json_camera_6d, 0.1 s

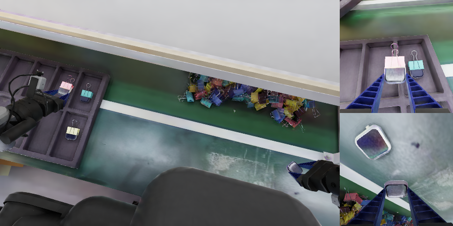R 459 208 806, -15 11 98, -81 56 -19, 45. L -423 -80 871, 24 -48 84, 95 31 -10, 45. Camera 876, 0 -32 -95
{"right": {"position": [0.459, 0.208, 0.806], "rotation": [0.572, 0.820, -0.005, -0.806, 0.561, -0.190], "gripper": 0.045}, "left": {"position": [-0.423, -0.080, 0.871], "rotation": [0.209, -0.823, -0.528, 0.947, 0.306, -0.101], "gripper": 0.045}}

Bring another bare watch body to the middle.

{"right": {"position": [0.459, 0.208, 0.805], "rotation": [0.573, 0.820, -0.004, -0.806, 0.562, -0.187], "gripper": 0.000}, "left": {"position": [-0.438, -0.087, 0.874], "rotation": [0.187, -0.830, -0.526, 0.958, 0.273, -0.090], "gripper": 0.000}}
